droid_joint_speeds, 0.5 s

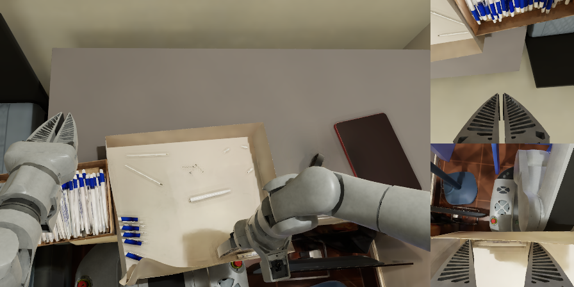R joints 24 -31 -146 -93 -15 36 35, 423 -191 15, -9 -1 -100, -6 100 0, 117. L joints 3 66 99 -121 78 -10 -47, 689 172 221, 83 -12 -54, 14 99 0, 8. Camera 372 27 881, 34 -19 -92, -14 -98 15

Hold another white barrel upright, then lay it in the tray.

[0.00, 0.00, 0.00, 0.01, -0.01, 0.01, -0.01, 0.12, 0.00, 0.00, 0.00, 0.00, 0.00, 0.00, 0.00, 0.94]
